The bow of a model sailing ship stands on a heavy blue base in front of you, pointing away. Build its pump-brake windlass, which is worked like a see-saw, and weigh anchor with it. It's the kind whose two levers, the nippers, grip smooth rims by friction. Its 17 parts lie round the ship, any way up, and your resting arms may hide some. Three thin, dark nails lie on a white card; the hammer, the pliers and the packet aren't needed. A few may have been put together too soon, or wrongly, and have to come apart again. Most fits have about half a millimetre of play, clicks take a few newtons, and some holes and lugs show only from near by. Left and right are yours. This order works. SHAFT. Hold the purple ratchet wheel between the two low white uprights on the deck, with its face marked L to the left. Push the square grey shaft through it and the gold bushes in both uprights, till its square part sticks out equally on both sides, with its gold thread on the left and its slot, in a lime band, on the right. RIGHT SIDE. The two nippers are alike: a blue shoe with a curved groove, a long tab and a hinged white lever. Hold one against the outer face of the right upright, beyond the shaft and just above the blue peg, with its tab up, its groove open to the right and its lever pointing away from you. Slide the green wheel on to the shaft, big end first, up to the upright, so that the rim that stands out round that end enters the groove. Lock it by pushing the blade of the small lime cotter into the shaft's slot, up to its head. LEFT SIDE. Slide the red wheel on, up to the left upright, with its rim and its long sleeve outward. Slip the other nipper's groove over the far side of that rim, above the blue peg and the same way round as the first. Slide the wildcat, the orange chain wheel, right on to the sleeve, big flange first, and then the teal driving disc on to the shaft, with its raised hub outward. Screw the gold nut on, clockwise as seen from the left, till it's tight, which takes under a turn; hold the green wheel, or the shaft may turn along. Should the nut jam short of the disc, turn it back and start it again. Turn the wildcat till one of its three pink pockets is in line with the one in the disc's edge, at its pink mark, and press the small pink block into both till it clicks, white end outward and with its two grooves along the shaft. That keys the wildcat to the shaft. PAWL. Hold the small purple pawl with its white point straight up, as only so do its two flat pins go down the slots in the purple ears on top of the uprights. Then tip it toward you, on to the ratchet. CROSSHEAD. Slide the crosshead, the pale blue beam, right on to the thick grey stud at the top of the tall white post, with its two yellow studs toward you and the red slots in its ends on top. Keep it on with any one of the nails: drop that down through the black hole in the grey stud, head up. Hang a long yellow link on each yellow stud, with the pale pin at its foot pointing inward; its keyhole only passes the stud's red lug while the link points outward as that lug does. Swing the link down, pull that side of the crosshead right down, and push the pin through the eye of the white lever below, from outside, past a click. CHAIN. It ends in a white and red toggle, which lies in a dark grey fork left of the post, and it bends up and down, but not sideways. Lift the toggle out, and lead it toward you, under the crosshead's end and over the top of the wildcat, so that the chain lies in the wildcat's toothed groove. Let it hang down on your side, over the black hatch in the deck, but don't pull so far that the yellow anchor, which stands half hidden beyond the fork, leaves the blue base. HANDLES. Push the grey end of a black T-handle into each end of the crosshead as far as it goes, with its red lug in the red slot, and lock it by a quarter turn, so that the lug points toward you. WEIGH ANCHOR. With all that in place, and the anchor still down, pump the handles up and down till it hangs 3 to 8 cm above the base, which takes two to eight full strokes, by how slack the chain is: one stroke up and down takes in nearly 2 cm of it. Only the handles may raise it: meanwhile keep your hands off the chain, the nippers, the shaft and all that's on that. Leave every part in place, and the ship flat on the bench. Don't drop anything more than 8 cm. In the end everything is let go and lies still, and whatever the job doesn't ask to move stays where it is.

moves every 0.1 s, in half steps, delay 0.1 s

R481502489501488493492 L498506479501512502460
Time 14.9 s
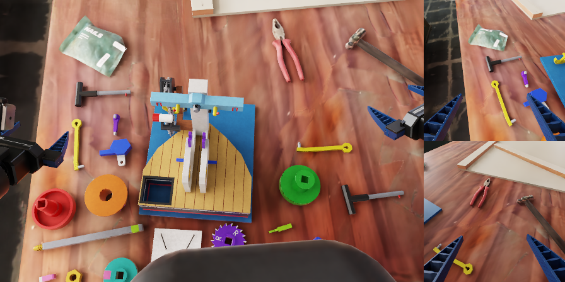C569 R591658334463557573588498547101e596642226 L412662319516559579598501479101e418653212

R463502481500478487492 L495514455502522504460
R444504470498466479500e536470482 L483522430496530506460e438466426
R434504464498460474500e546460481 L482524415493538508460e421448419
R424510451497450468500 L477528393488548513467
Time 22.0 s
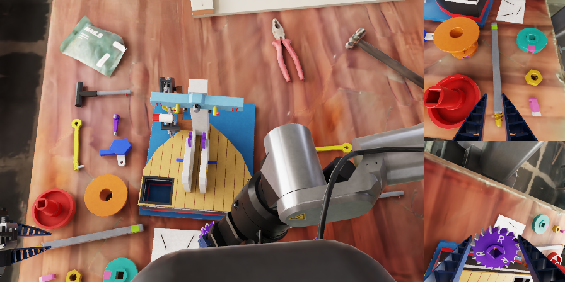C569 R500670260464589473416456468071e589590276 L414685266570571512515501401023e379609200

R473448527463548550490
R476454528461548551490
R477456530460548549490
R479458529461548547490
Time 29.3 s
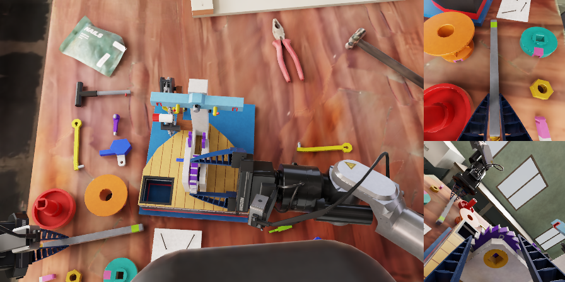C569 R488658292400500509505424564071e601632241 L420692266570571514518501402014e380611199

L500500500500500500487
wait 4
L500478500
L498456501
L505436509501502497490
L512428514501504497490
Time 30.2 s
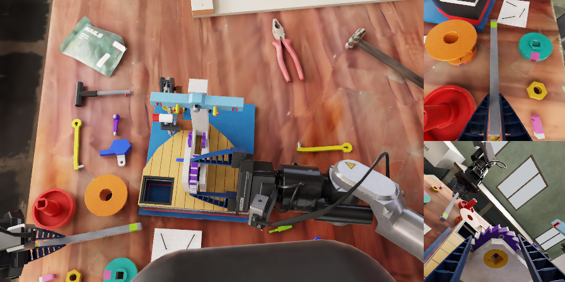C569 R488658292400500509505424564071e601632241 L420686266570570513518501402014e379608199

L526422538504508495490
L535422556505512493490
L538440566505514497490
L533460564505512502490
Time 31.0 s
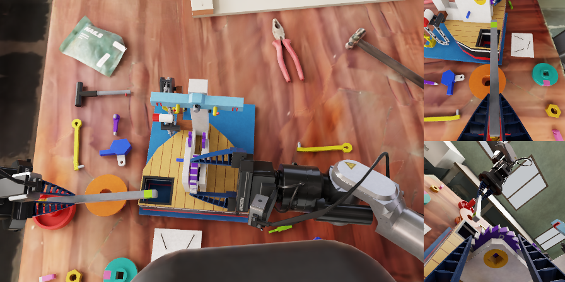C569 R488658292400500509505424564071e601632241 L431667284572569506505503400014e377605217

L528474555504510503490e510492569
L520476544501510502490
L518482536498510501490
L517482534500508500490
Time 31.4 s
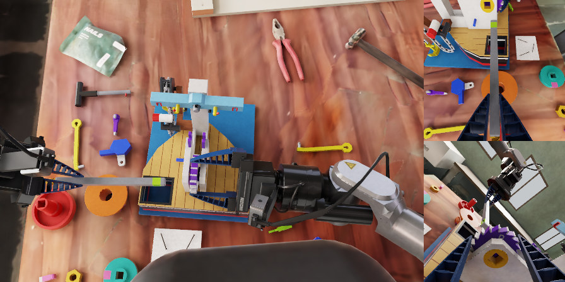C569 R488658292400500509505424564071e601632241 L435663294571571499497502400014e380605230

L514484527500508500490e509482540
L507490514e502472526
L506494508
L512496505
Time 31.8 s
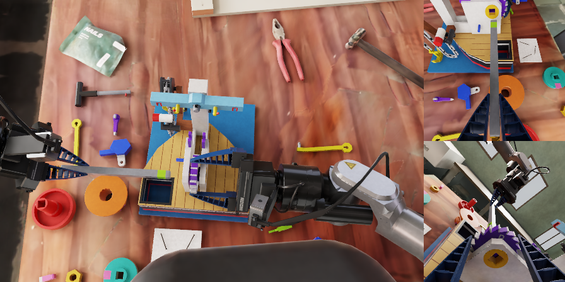C569 R488658292400500509505424564071e601632241 L437662297571571497493502400014e381603236

L516494505
L513494504500502500490e502482513
L513494504e502478513
L510494506
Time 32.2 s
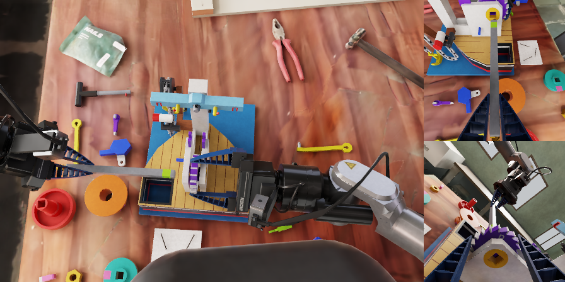C569 R488658292400500509505424564071e601632241 L440661297571571496493502400014e381602237

L511496504500502500490
L508496503
L505496502
L503496501e499488503
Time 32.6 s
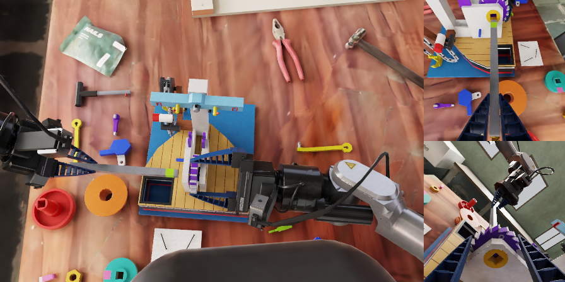C569 R488658292400500509505424564071e601632241 L441661298570571495492501400014e382601238

Le499488503
L501496502
L501496502
hold
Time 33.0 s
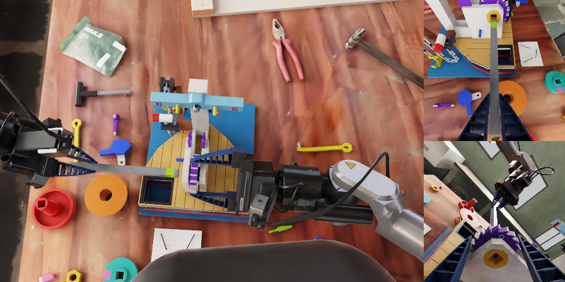C569 R488658292400500509505424564071e601632241 L441661298570571495492501400014e382600239

hold
hold
hold
hold
L505500502497502499490
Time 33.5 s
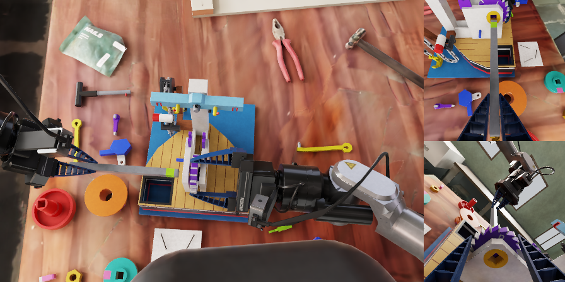C569 R488658292400500509505424564071e601632241 L441661298570571495492501400014e382600239

L508500503495502498490
L511500504
L510500502
L511500499e500486504
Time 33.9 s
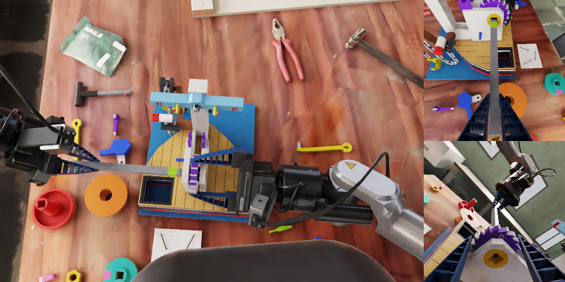C569 R488658292400500509505424564071e601632241 L443660298571570493491499400014e383600241

L513500498e500484504
L505500497
L508500498
L511500499
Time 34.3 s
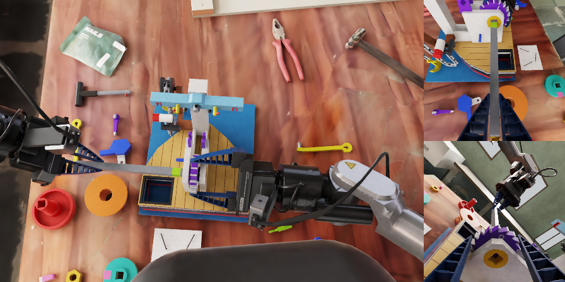C569 R488658292400500509505424564071e601632241 L445660298571570493491499400014e383599241

L513500498
L509500500
L509500500e501488506
L511502499e501486506
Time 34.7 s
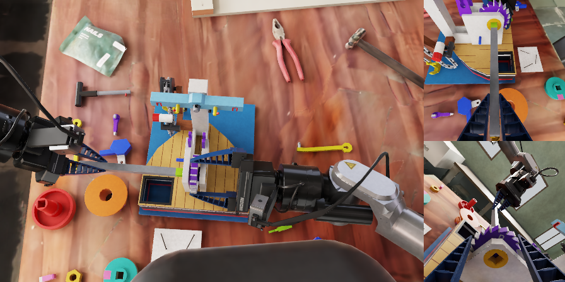C569 R488658292400500509505424564071e601632241 L447660298571570493491499400014e383598242

L511500499
L508500498
L508500498
L511500499
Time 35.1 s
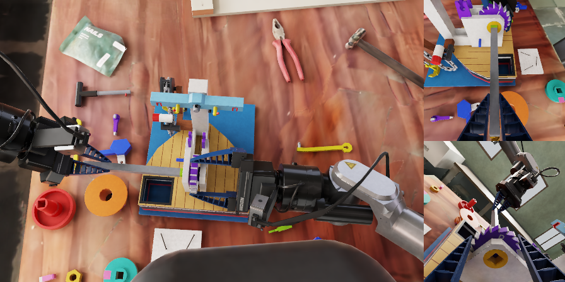C569 R488658292400500509505424564071e601632241 L449660298571570493491499400014e383597242

L513500498
L511502499
L509502500
L511502499
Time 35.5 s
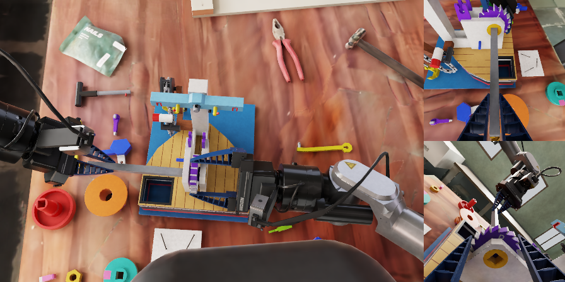C569 R488658292400500509505424564071e601632241 L450660298571570493491499400014e383597242

L513502498
L510500497
L510500497
L511500499
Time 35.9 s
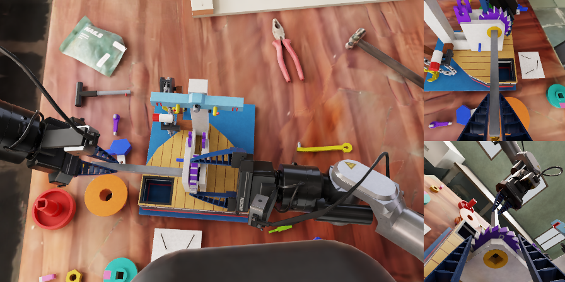C569 R488658292400500509505424564071e601632241 L452660298571570493491499400014e383597243

L513502498
L511502499e503492505
L506502499e502490504
hold
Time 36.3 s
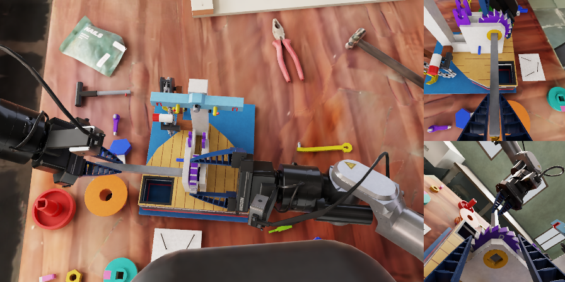C569 R488658292400500509505424564071e601632241 L454660297571570493491499400014e383596243

hold
hold
hold
R500500500500500500514
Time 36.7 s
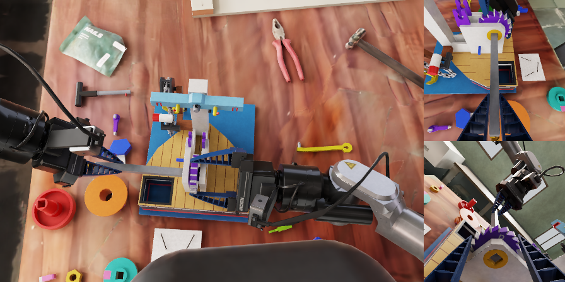C569 R488658292400500509505424564071e601632241 L454660297571570493491499400014e383596243

R500500500500500500513
R500500500500500500510
hold
hold
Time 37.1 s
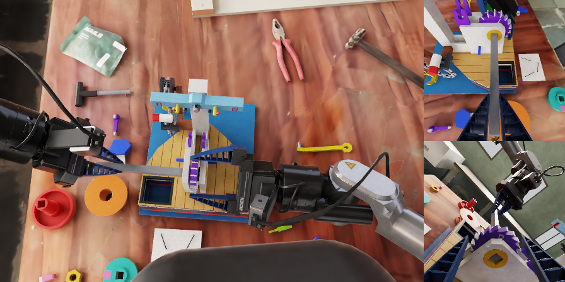C569 R488658292400500509505424564083e601632241 L454660297571570493491499400014e383596243

hold
R504498498 L500498500
R509498495 L500496500
R511496495 L500496500
R507496496 L500496500
R507496496 L500496500
R509494495 L502496499
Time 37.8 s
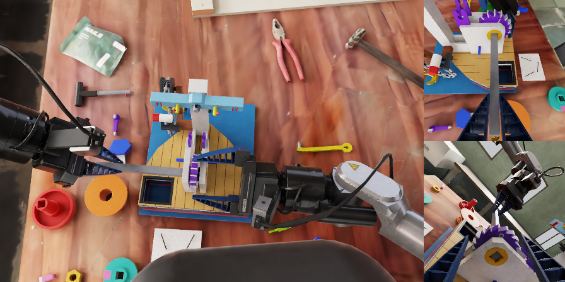C569 R489658291400501509505423564083e602631240 L454660298571570493491499400014e383596243

R511494495 L504496500
R509496495 L504496500
R509496495 L507498501
R509494495 L511498499
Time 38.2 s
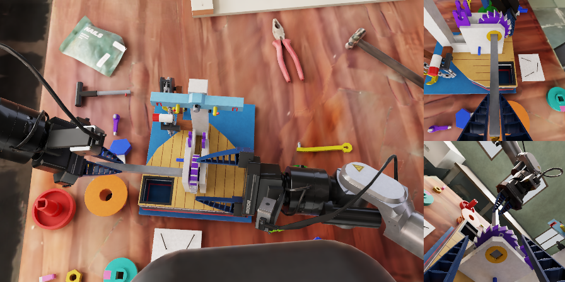C569 R491657290400501509505423564083e603631239 L454660297571570493491499400014e383595244

R511494495 L513498500
R507496496 L511500499
R507496496 L513500500
R509496495 L513500500
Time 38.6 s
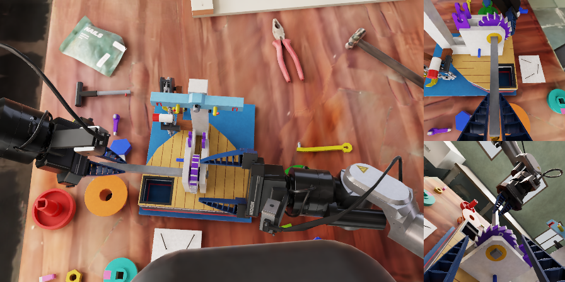C569 R492657290400501509505424564083e604630238 L456660297571570493491499400014e384595244

R511496495 L513498500
R507496496 L509498500
R507494496 L511500499
R509494495 L515500499
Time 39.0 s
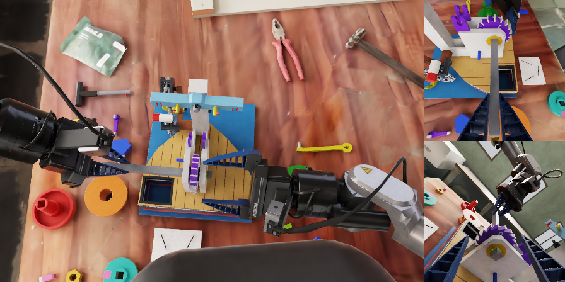C569 R494656289400501509505424564083e605629237 L458660297571570493491499400014e384596244

R511494495 L513500500
R509496495 L509500500
R509496495 L509500500
R509496495 L511500499
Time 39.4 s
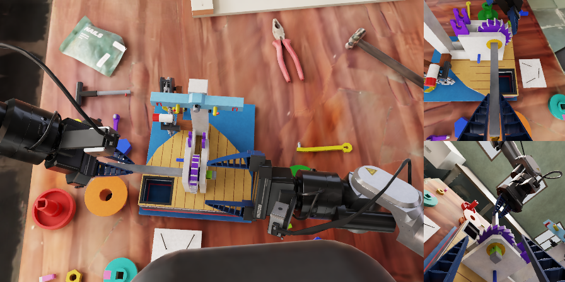C569 R496656288400501509505423564083e606628236 L460660297571570493491499400014e384596245

R511494495 L513500500
R507496496 L511500499
R507496496 L509500500
R509494495 L511498499
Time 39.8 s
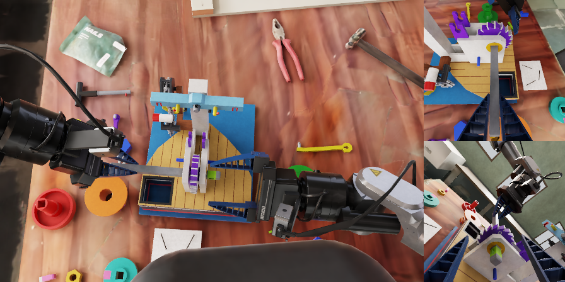C569 R497655287400501509505424564083e607627235 L462660297571570493491499400014e384596245

R511494495 L513500500
R507496496 L511500499
R507496496 L512500501
R508494494 L511500499
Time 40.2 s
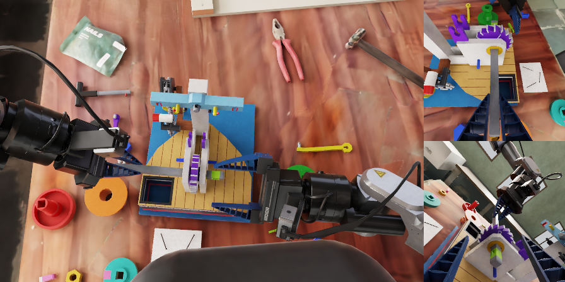C569 R499655287400501509505424564083e608626234 L464660297571570493491499400014e385596246

R510494493 L513500500
R509496495 L509500500
R509496495 L509500500
R509496495 L511500499
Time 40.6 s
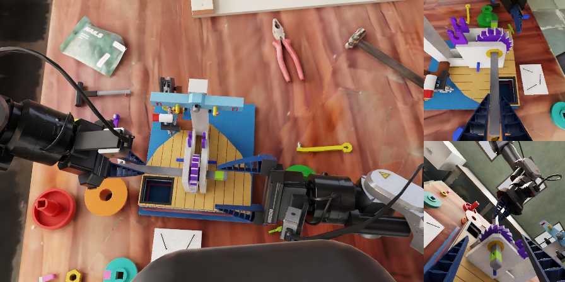C569 R500654286400501509505423564083e609625233 L465660296571570493491499400014e385597247

R511496495 L513500500
R507496496 L511500499
R504496498 L511500499
L511500499
